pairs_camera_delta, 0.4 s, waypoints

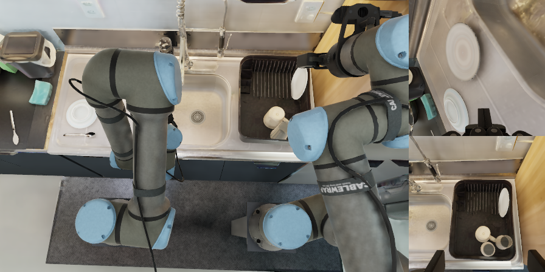R 288 -176 694, 1 -16 99, 100 3 0, 88. L -284 -68 1163, -56 -24 79, 48 69 55, 0. Camera 1204, -1 -31 -95

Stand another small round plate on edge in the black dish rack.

L: position x=-22 y=-93 z=+106 rotation rx=+7.2 ry=-7.9 rz=-8.9
